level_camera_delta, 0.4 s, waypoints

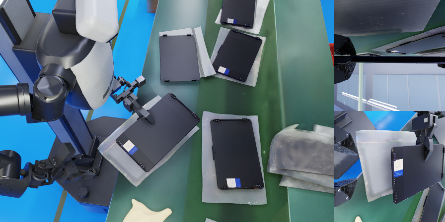R -284 1106 437, 55 72 42, 59 1 -81, 46. L -64 1139 644, 71 15 -69, 7 -99 -14, 8. Camera 1242, 0 85 53, 100 0 0

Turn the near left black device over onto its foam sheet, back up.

R504500497500502502500 L519487508502501494492
